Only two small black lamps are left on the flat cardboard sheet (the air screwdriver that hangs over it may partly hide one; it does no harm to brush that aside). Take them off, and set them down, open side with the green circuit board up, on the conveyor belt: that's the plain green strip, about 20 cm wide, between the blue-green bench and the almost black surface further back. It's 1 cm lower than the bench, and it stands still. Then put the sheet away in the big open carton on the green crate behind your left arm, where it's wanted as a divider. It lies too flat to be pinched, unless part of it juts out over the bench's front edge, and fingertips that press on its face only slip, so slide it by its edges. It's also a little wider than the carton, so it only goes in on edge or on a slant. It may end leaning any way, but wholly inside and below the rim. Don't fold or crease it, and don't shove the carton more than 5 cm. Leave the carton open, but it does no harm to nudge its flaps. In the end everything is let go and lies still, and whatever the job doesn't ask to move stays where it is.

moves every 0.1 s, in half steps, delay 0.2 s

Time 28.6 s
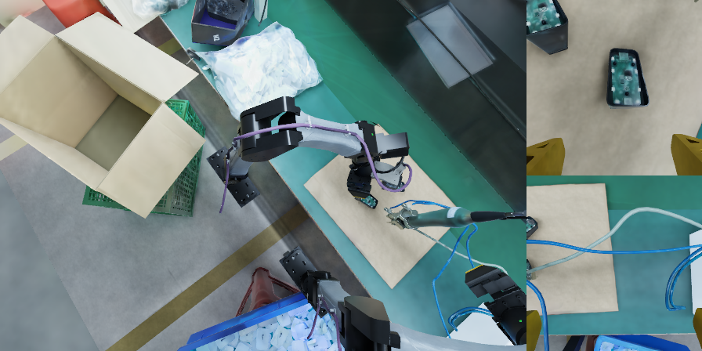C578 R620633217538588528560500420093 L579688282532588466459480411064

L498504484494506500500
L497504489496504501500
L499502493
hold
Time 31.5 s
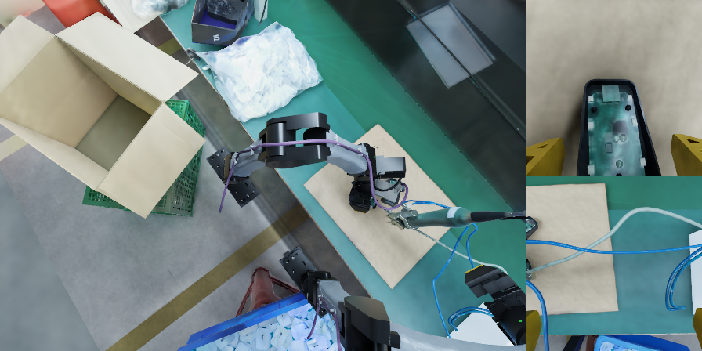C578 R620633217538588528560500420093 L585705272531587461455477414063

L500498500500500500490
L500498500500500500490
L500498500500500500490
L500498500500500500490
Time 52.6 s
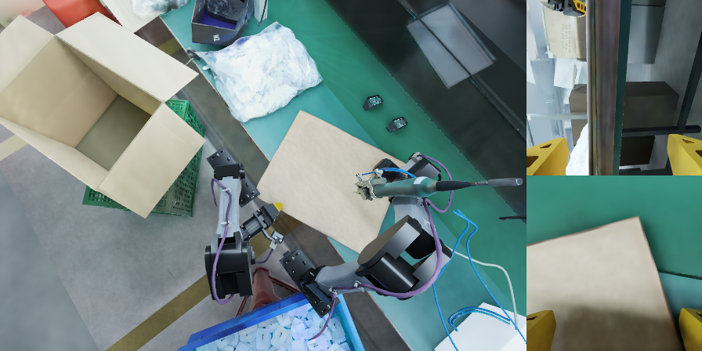C578 R612709296529584545574510434075 L516715268579512560495599488059

R462502493497496514500 L497456509525504500500
R470502493497496511500 L499462507523502500500
R476502493496496510500 L499466510521500501500
R476502493496496510500 L500474508517500503500
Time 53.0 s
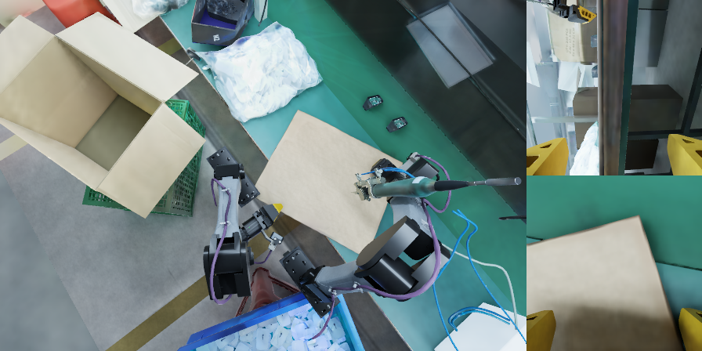C578 R610709296527584546575512435075 L516713268580509559496599490059

R480502492497498509500 L499480507513500501500
R486504492497498506500 L500488503507500501500
R493504493 L500494500
R497504494
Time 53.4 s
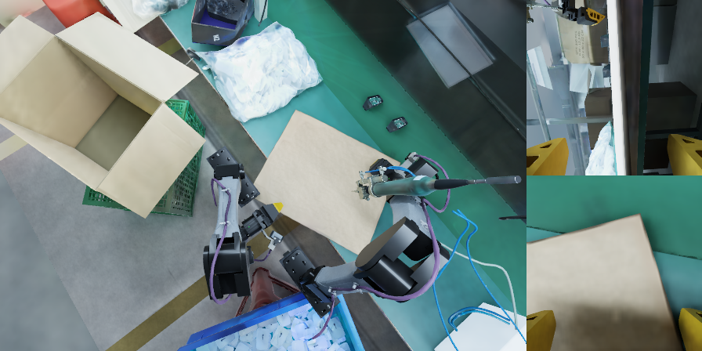C578 R608709296524585546575514435075 L516710269581505559495600498059

R499504496
R499504496
R499504496
R510492490
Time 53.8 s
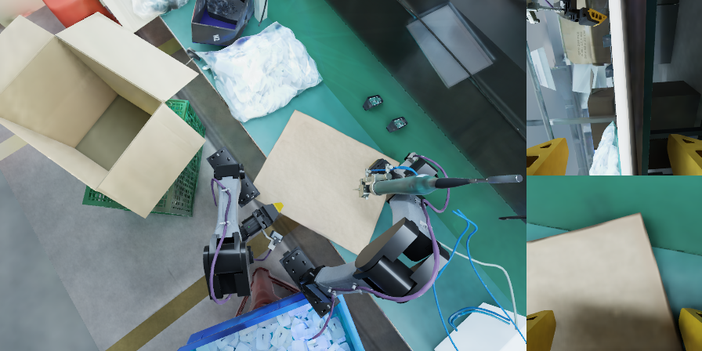C578 R607709296523585546575515436075 L516709269581504559495600500059

R522482483 L503502500
R549472464 L507502501
R580464450 L510504504
R608466430501502493500 L514504506
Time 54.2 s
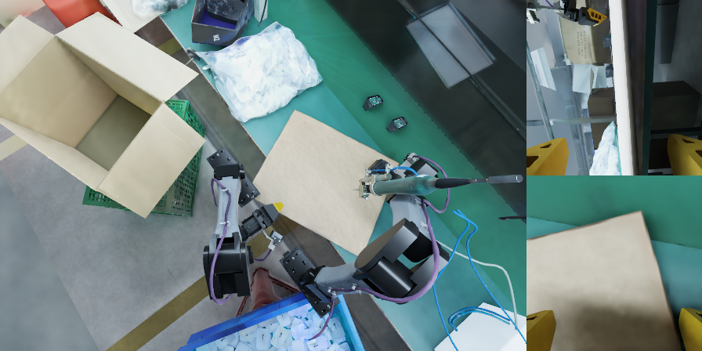C578 R606708295520587546575516436075 L516709269581504559495600500059

R625468421501500487500 L518506510
R627468423504496484500 L518508510
R624468428505492480500 L518510507494498500500
R620472427507490479500 L517512506492500500500
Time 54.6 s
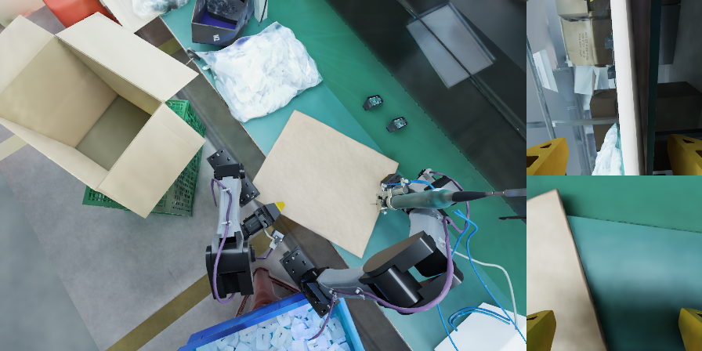C578 R615708280515590542571519433074 L518708270581503558495600502059

R615480420507490479500 L516514504492500500500
R612480411504492479500 L513514504492500500500
R610476406504496476500 L511514503490500499500
R604464403497504472500 L511514503490498499500
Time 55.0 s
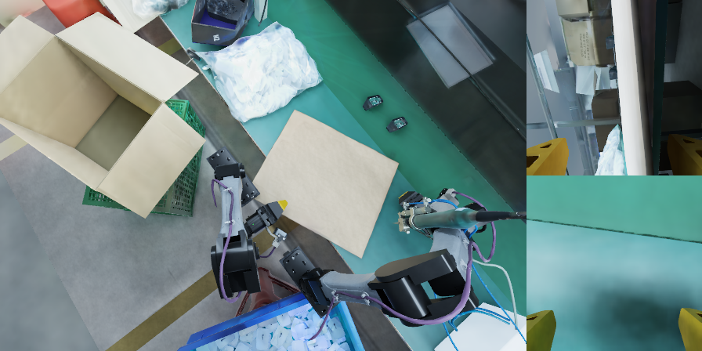C578 R626706268515589543571520433074 L519708271581503559495600503059

R598458400491512469500 L510514504490498499500
R590450412488518466500 L507514501490498499500
R588440416484524462500 L504514501490498499500
R584434431484522462500 L504514501490498499500
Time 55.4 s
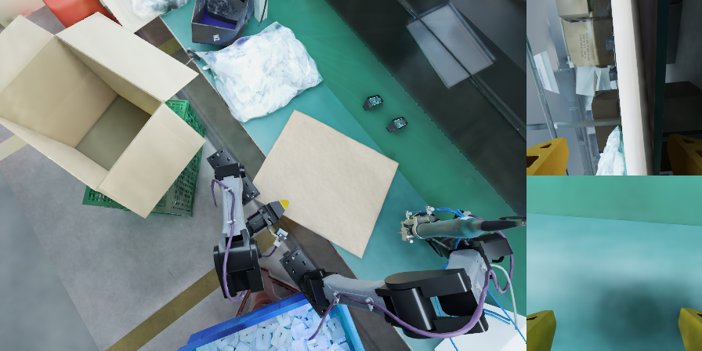C578 R634705250518589541567519429074 L521708272581503558495600503059

R577432441486520461500 L504514501490498499500
R569444456488514466500 L503512500492498500500
R562454466493512470500 L503508500
R559460471494510475500 L501504499
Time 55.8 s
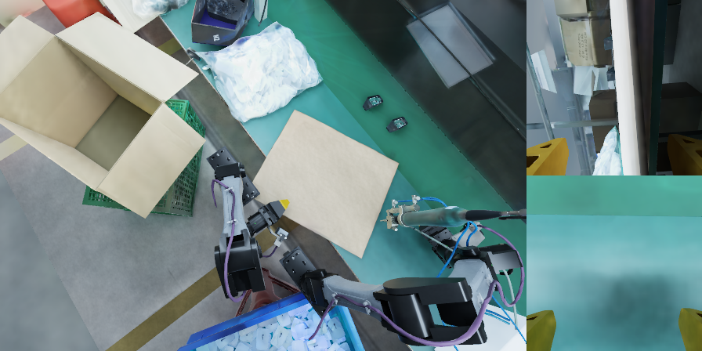C578 R638702243525590535563511423074 L521709272581504559495600501059

R558460475496510473500
R558460475496510473500
R558460475496510473500
R556462480497508475500
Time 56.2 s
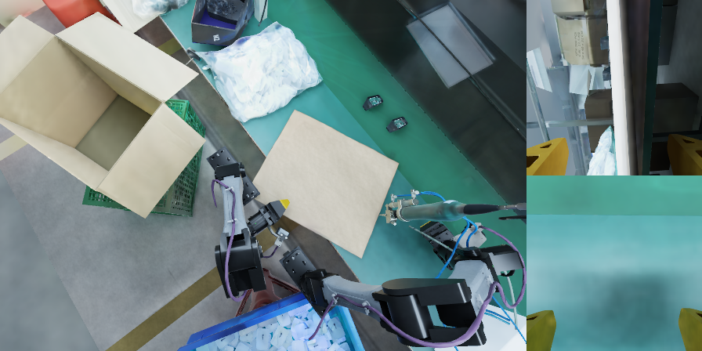C578 R638701242526591533563510423074 L521710272581505559495600498059

R551464491498504476500
R542470500501502479500
R531476505503500486500
R520484505503500491500
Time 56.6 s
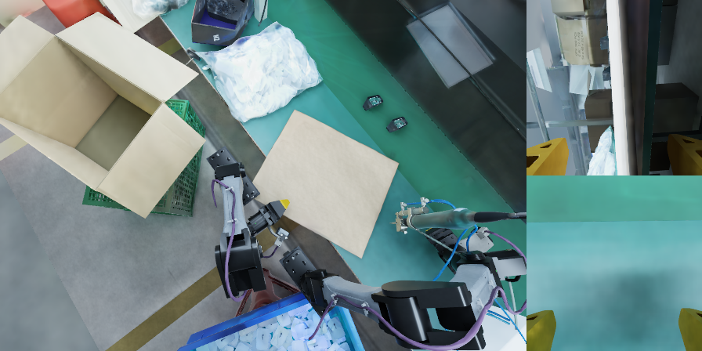C578 R642699239533590530560504420074 L521710272581505559495600498059

R510492504
hold
R496504501
R496506501
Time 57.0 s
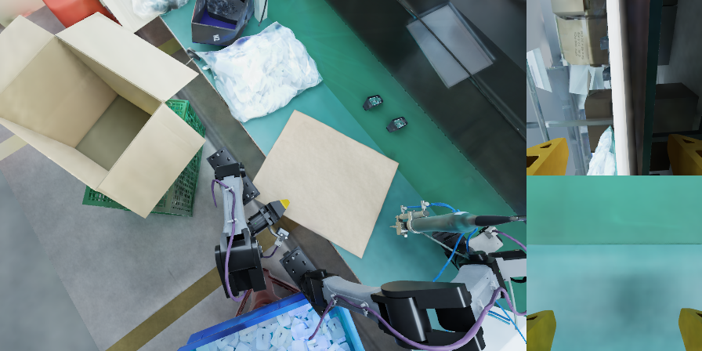C578 R646696239538587530560501420074 L521710272581505559495600498059

R496506501
R497504500
R496504499
R496504499
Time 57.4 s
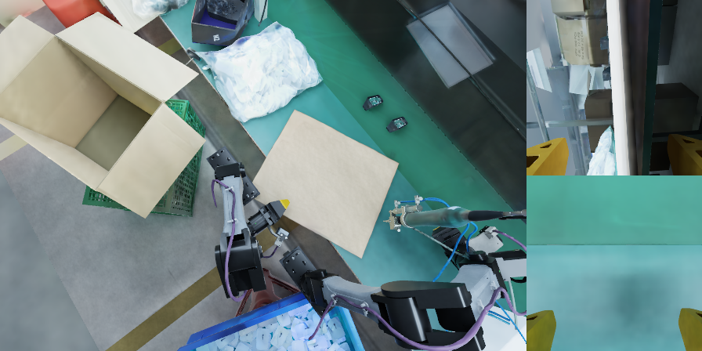C578 R646696239538587530560501420074 L521710272581505559495600498059

R497504500
R497504500
R497504500
R497504500
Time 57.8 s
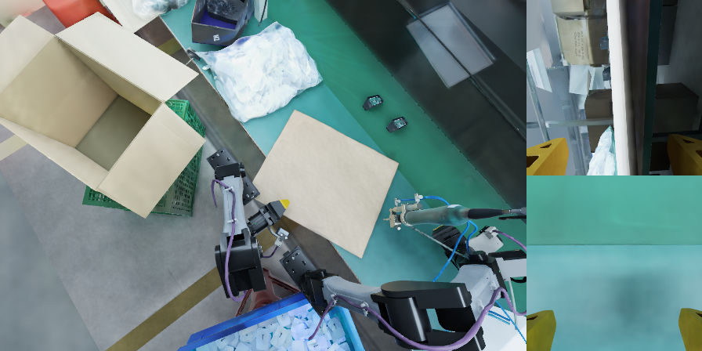C578 R646696239538587530560501420074 L521710272581505559495600498059

R497504500
R497504500
R497504500
R497504500
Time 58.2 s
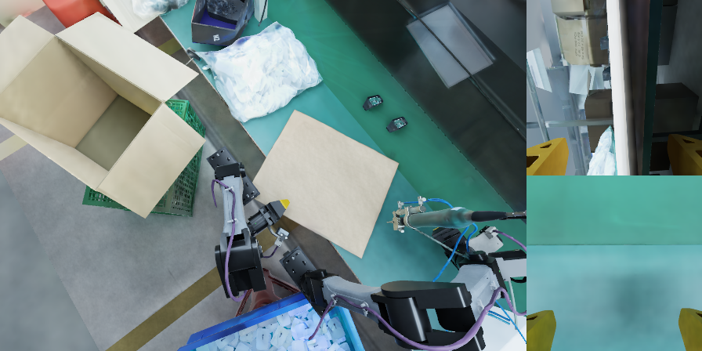C578 R646696239538587530560501420074 L521710272581505559495600498059

R497504500
R497504500
R497504500 L500500500501500499460
R497504500 L500500500501500499460
R497504500 L499500501501500499460
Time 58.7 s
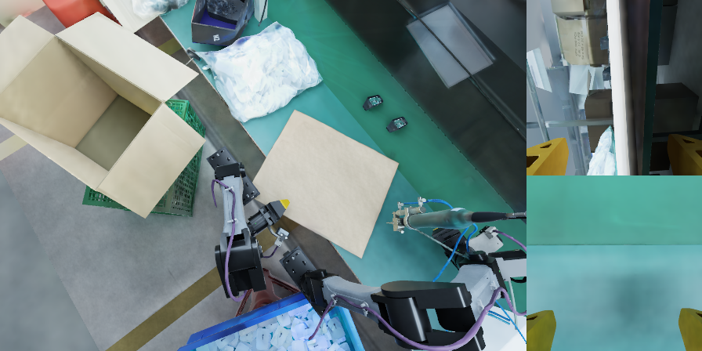C578 R646696239538587530560501420074 L521710272581505559495600498050

R497504500 L500500500501500499480
R497504500 L500500500503500500494
R497504500
R497504500
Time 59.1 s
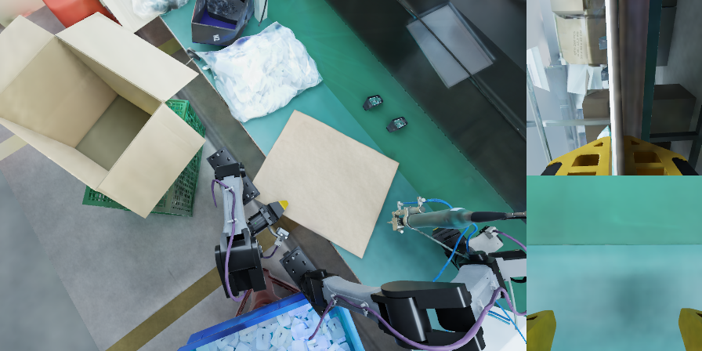C578 R646696239538587530560501420074 L521710272581506559495600496003

hold
L499496501
L500496503
L500496503
L499496501
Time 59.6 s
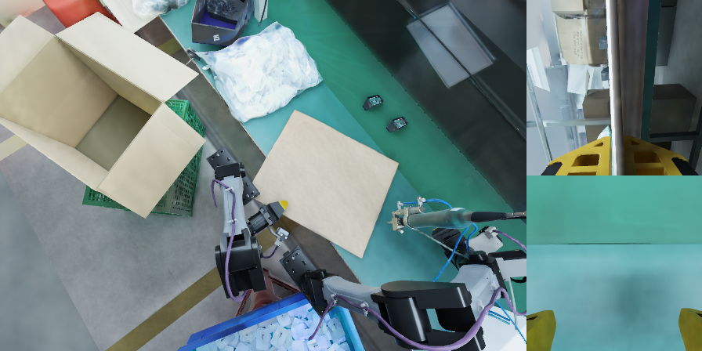C578 R646696239538587530560502420074 L521710272581506559495600497003

L500496500
L500496500
L500496500
L500496500
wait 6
L506498506506502497498
L513498510507502493498
L526498517507508493498
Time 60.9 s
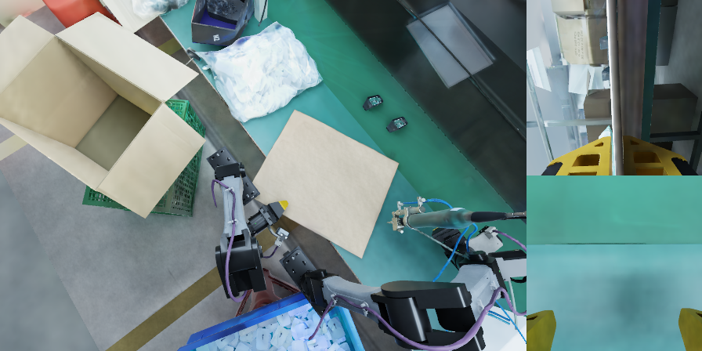C578 R646696239538587530560502420074 L521710272581505559496600497003

L537498525504514496499
L541498524501518496499
L538500521500522497499
L527502510499522499499
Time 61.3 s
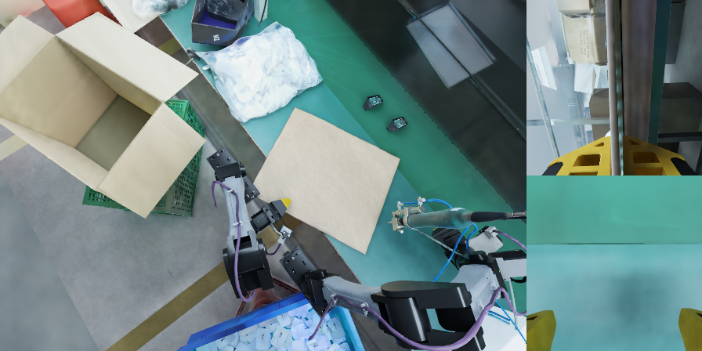C578 R646696239538587530560502420074 L523710274580502560498600501002

L520504503500520500499
L511504497499516499499
L506506497497510500499
L503506500497506500499
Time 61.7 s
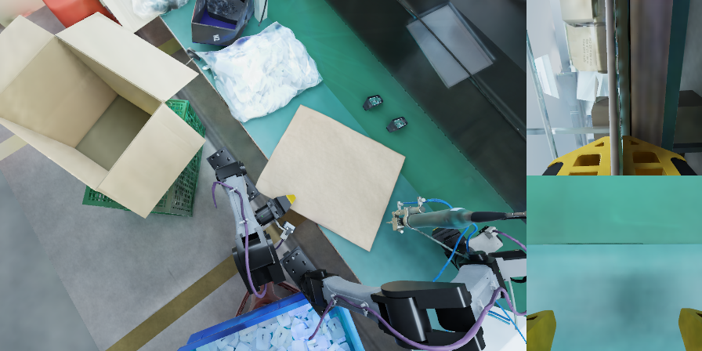C578 R646696239538587530560502420074 L528709276584500555498600502002

L501508501
L500506503
L500506506
L499504504
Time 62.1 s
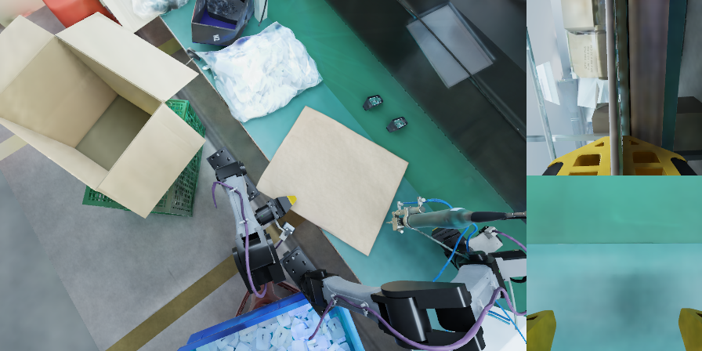C578 R646696239538587530560502420074 L528709276586500551498600503002

L499504504
hold
hold
hold
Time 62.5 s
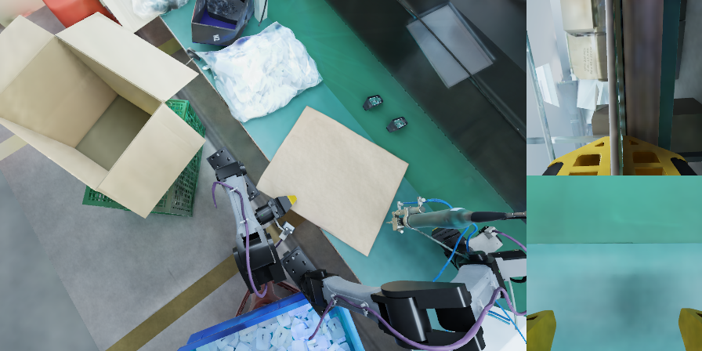C578 R646696239538587530560502420074 L529710276586500550498600503002

hold
L503492506497496497499
L507486510499496496499
L511476508500494497499
L516468507503490500499
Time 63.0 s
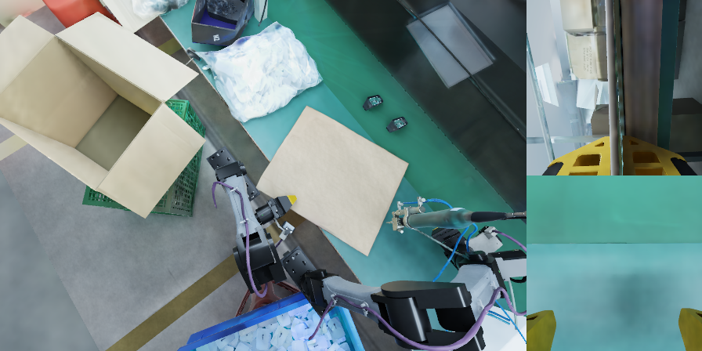C578 R646696239538587530560502420074 L529710276586500551498600502002

L518460501503490503499
L521452496503490503499
L523442497509488508499
L525436500513486513499
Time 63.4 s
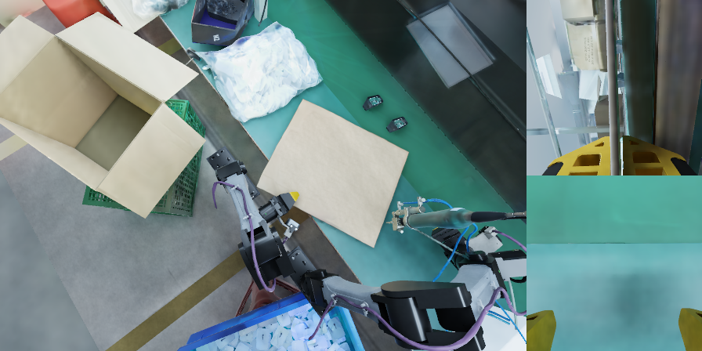C578 R646696239538587530560502420074 L531705279582500557497600504002

L524422501520488520499
L521410501524490524499
L516392507533492535499
L510380513540494542499
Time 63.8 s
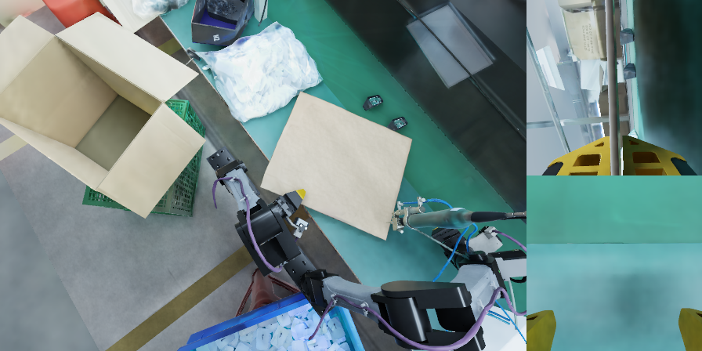C578 R646696239538587530560502420074 L534694280577502564492599506002

L499362533543494551499
L489352551549496559499
L474354575543496562499
L465360589537498562499
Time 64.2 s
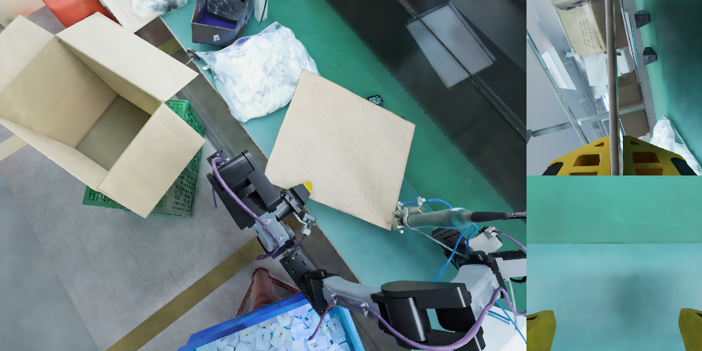C578 R646696239538587530560502420074 L534674284573508568475596515002

L460374601517490551499
L460378604497482537499
L460384595480474514499
L455392588470468499499
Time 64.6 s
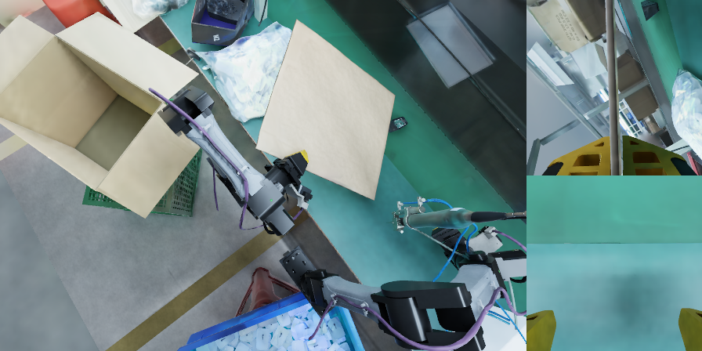C578 R646696239538587530560502420074 L526653302563521574451586517002

L451404578466464483499
L448408573463460472499
L443410564464458462499
L438406560466456455499
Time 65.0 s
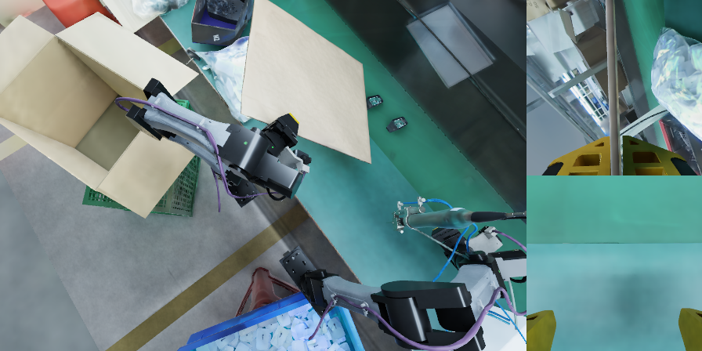C578 R646696239538587530560502420074 L516639319545535582448585492002

L438406557473450454499
L437408558478446456499
L437416556491442463499
L440420553500440469499
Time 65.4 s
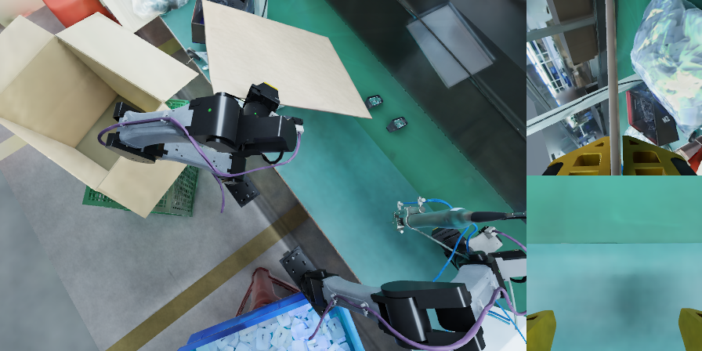C578 R646696239538587530560502420074 L502628330524544586466587465002

L440422547507440470499
L432424543511438472499
L425426536515436470499
L422426530520436469499
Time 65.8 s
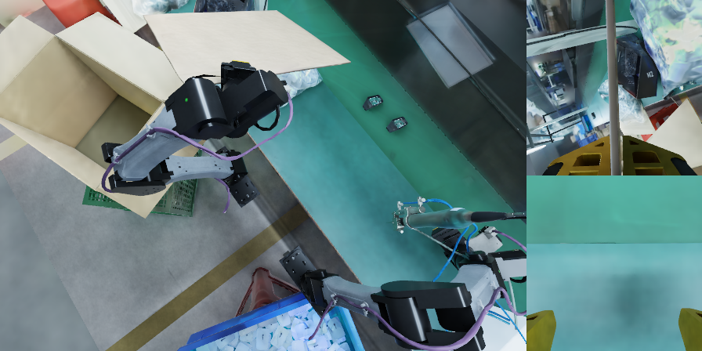C578 R646696239538587530560502420074 L486621338495546589487588454002

L427432529520434469499
L432436532520434469499
L438446543520434469499
L441454551522434469499
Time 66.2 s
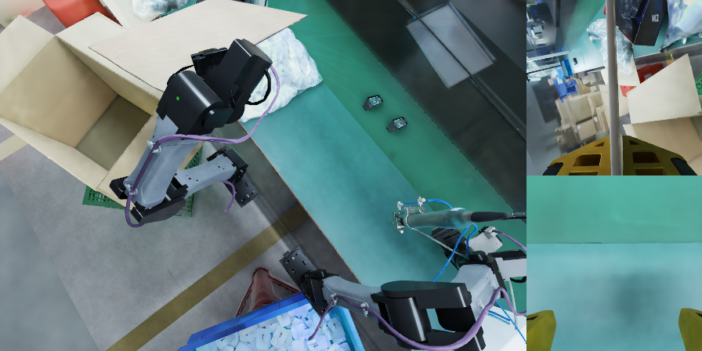C578 R646696239538587530560502420074 L469616339463546581509588454002

L440466564525434469499
L438470577534436469499
L426476581541434467499
L416478586548434471499
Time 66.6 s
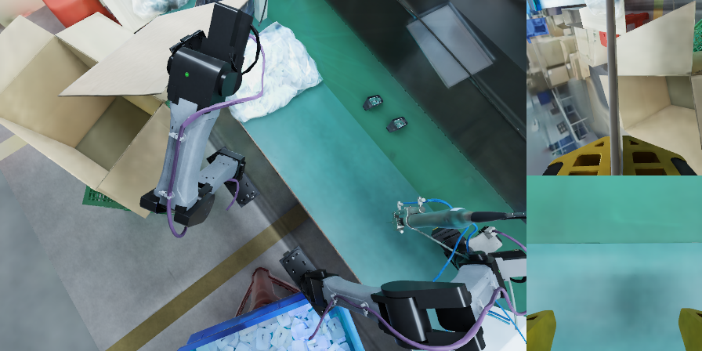C578 R646696239538587530560502420074 L455617341437552557530584455002

L403476581558434473499
L393472577565434477499
L390468569571438482499
L390468569573444488499
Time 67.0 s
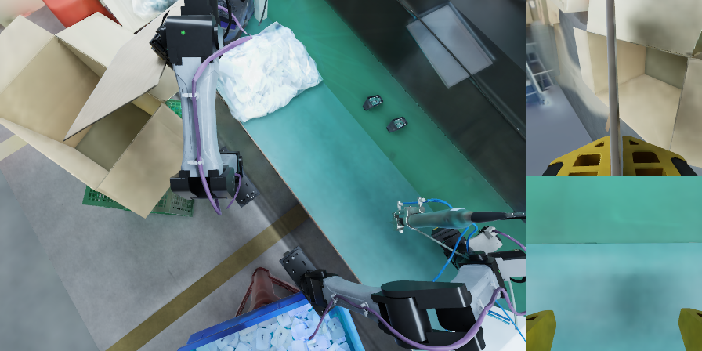C578 R646696239538587530560502420074 L440623347425560530552580470002

L402468571571454494499
L409470570568462497499
L428468570561472501499
L443466567555478504499
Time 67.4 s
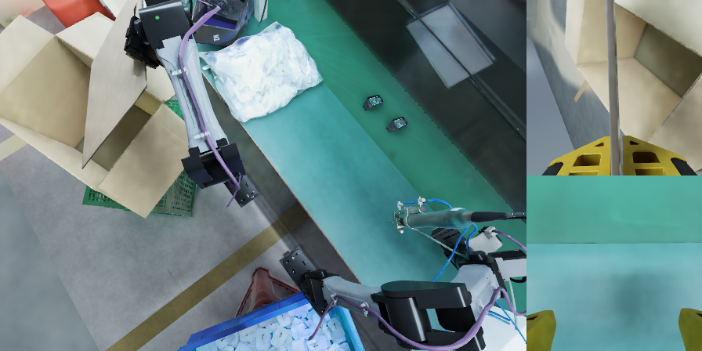C578 R646696239538587530560502420074 L424627348424563514564577498002

L461460563548486508499
L471456558544490510499
L475454554541492512499
L475454551540492511499
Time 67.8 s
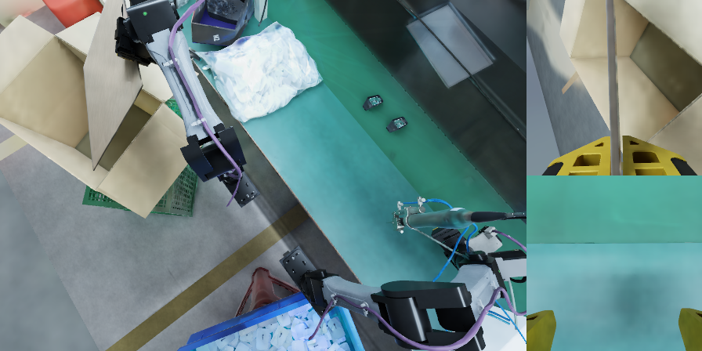C578 R646696239538587530560502420074 L418629350425565512566575509002

L476454550538492512499
L476456550537492511499
L478456545535494512499
L482456538531496511499
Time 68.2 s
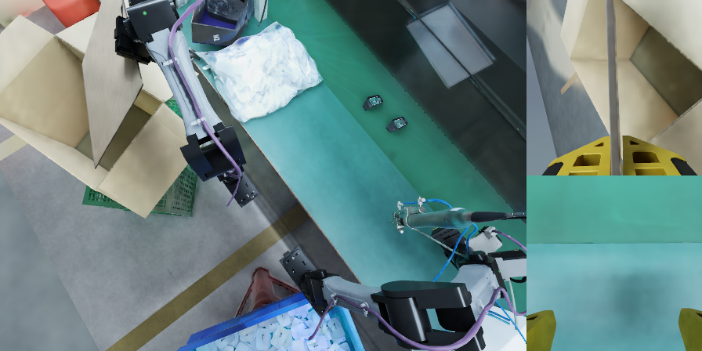C578 R646696239538587530560502420074 L418629352425564513566575512002

L485456530528498511499
L489462523521498510499
L492476517513500507499
L494486509507500504499
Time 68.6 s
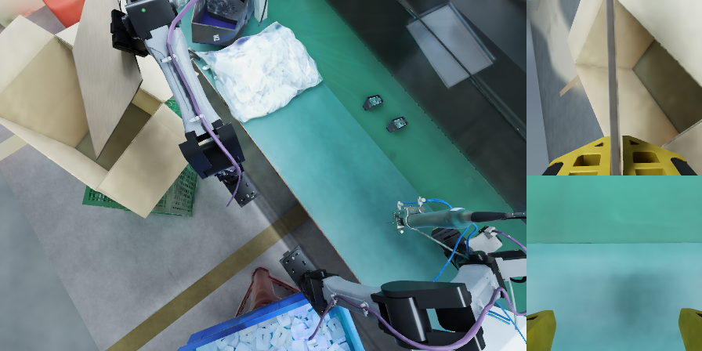C578 R646696239538587530560502420074 L416627355423561517564574520002

L497496506
L499500501
hold
hold
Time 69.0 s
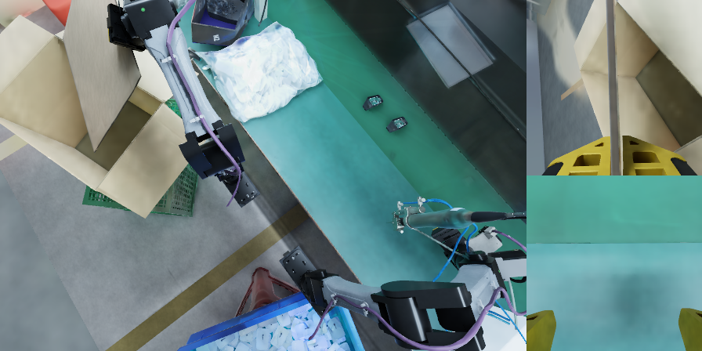C578 R646696239538587530560502420074 L415624357421558521562575525002

hold
hold
L500504497
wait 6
L489508500499498499499
L479512502500496497499
L455526509503490494499
L437538519506488491499
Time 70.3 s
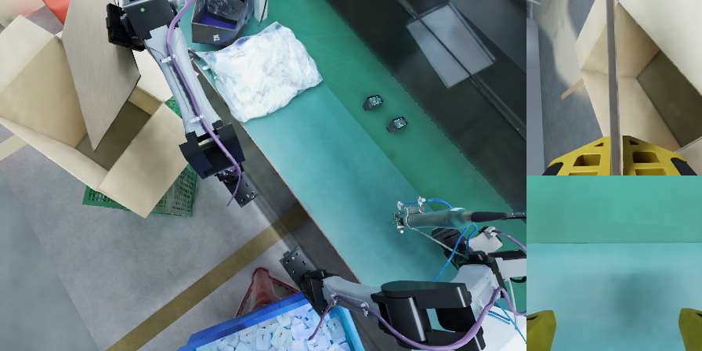C578 R646696239538587530560502420074 L414624357421558520561575526002

L415562529511484486499
L403578533515482484499
L401598535520482480499
L404614532521480479499
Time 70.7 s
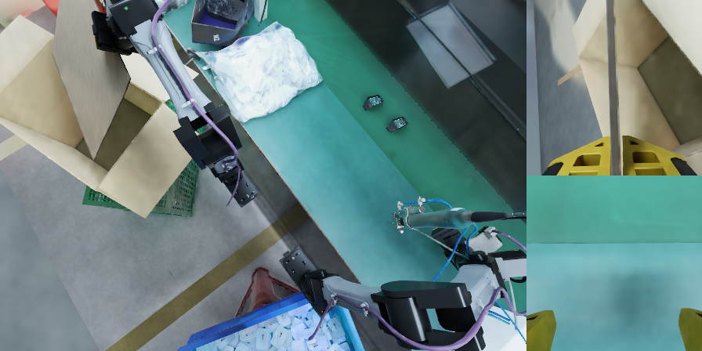C578 R646696239538587530560502420074 L403630357421561511561573532002

L414628528521480476499
L421632523524480476499
L429638515525480474499
L432638509527480476499
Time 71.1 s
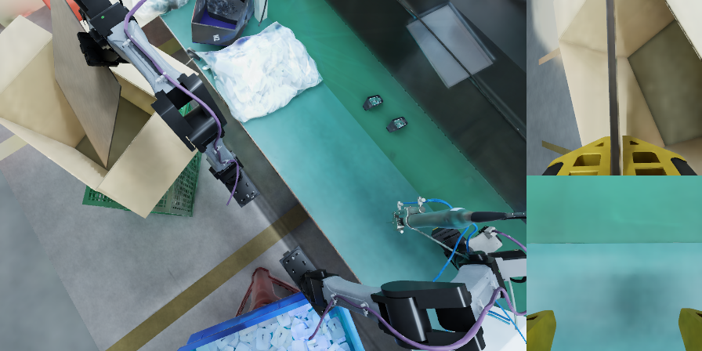C578 R646696239538587530560502420074 L388646358426568504563566541002

L438642503530480476499
L443646500530478476499
L452648495532478476499
L456650493534478477499
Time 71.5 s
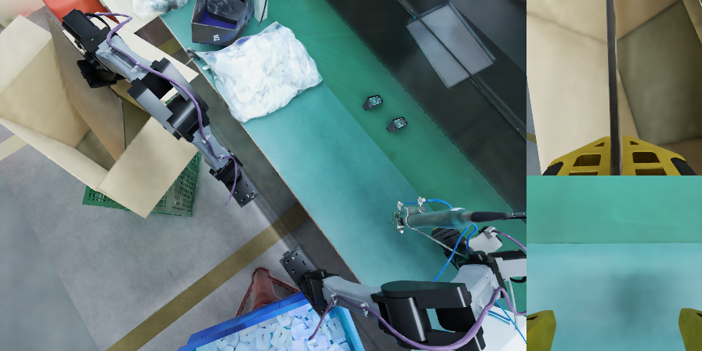C578 R646696239538587530560502420074 L375671355436577499564553555002

L465642490535478479499
L469632492537480480499
L479610496535482484499
L483592500534484486499
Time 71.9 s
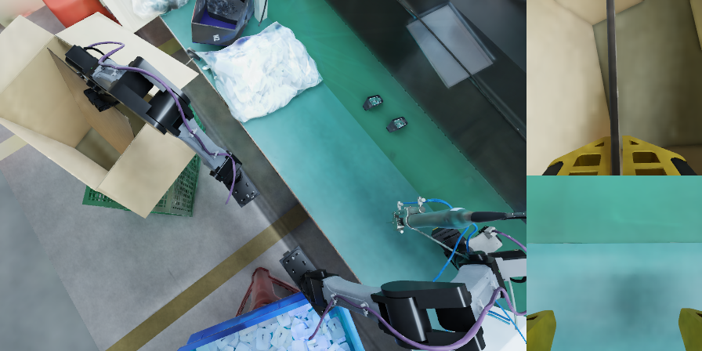C578 R646696239538587530560502420074 L367693350446584499561540569002

L492572506531488488499
L494562509528490491499
L500552508524492490499
L503548508521494490499
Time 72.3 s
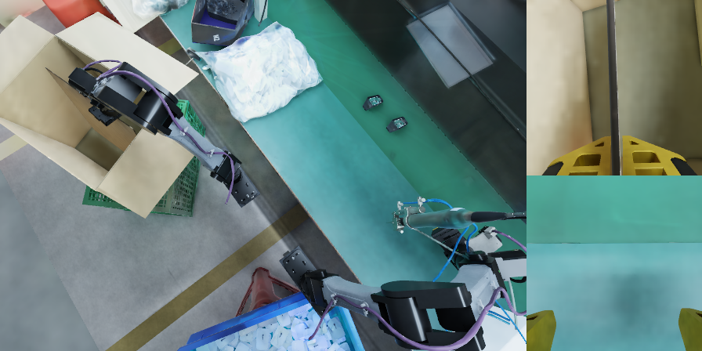C578 R646696239538587530560502420074 L363705346450586503556530577002

L507538510517498491499
L511530511513500493499
L514524511510500493499
L516524513508500491499
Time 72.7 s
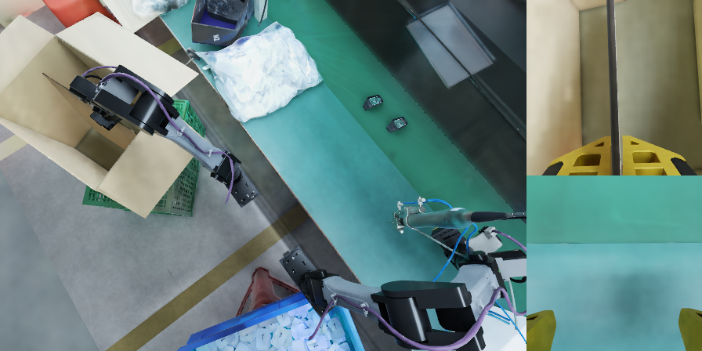C578 R646696239538587530560502420074 L361710346450586507553524582002

L517524511507502490499
L517524511507502490499
L517522508506502491499
L513516507504500493499
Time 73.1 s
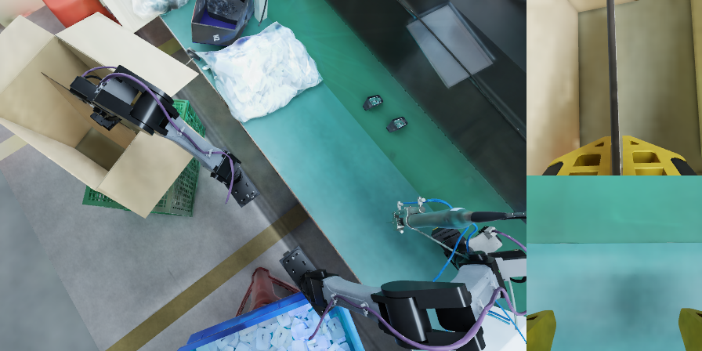C578 R646696239538587530560502420074 L361710346450586508552523582002

L507508504
L501502504
hold
hold
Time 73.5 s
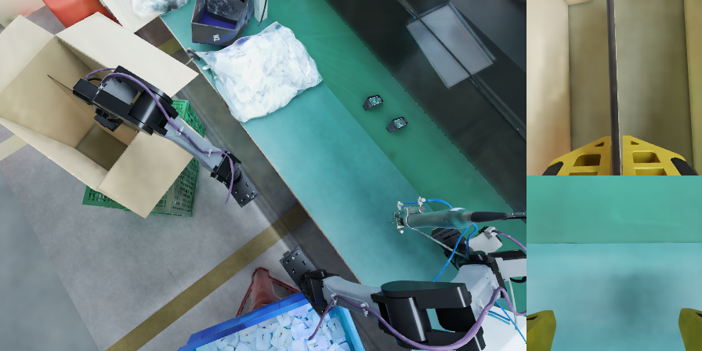C578 R646696239538587530560502420074 L363713347453588511553518583002

hold
hold
L500498500499502501531
L500498500499502501531
L500498500499500501521
